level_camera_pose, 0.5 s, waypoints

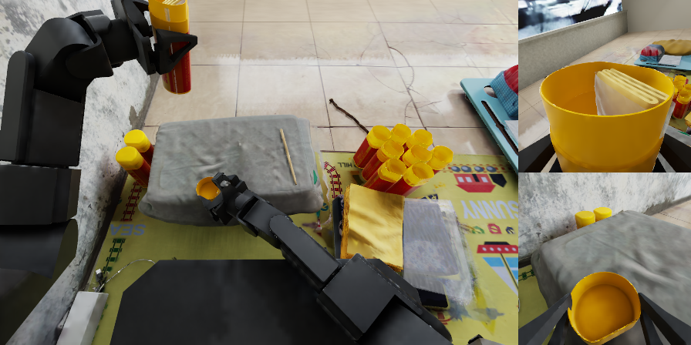R -127 551 262, -76 32 57, 60 1 80, 64. L -139 231 424, 76 17 62, 60 17 -78, 63. Base. Camera 775, 0 87 49, 100 0 0
R468638315424532557560501580064 L465558356576517562560517422063 B500500500

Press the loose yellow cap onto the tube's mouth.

R470637316425534557560500580059 L466558355577519561559512421058 B500500499
